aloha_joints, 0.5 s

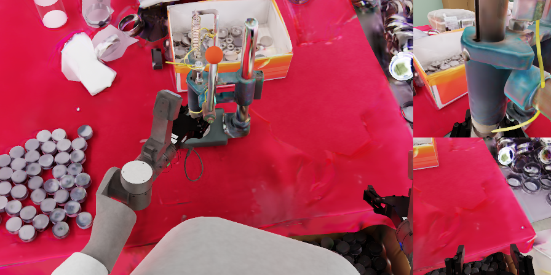R joints -8 14 2 -124 6 62 6, 464 -243 147, 79 9 -61, 13 -99 2, 70. L joints -9 12 13 -79 -11 10 -7, 613 172 87, 93 -28 -24, -29 -96 2, 39. Camera -29 6 994, 53 12 -84, 22 -97 0
[-0.157, 0.201, 0.224, -1.376, -0.197, 0.166, -0.117, 0.56, -0.140, 0.238, 0.028, -2.171, 0.102, 1.078, 0.109, 1.00]

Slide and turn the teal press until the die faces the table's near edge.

[-0.131, 0.244, 0.181, -1.390, -0.213, 0.159, -0.126, 0.00, -0.140, 0.238, 0.028, -2.171, 0.102, 1.078, 0.109, 1.00]
